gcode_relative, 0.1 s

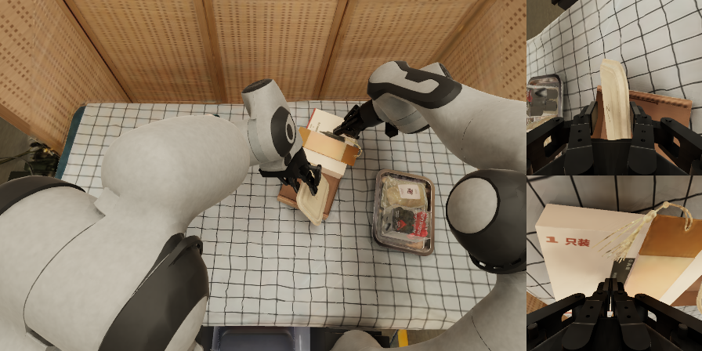R 650 -212 65, -1 56 -83, -98 18 13, 1. L 424 -95 121, -40 -43 -81, 16 84 -52, 36. Camera 164 18 871, 36 1 -93, 5 -100 1

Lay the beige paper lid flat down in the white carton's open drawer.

T1 G91 G1 X0.0 Y0.0 Z0.0 A0.0 B0.0 C0.0 S0.1
T2 G91 G1 X-0.3 Y6.1 Z-8.6 A0.0 B0.0 C0.0 S35.2
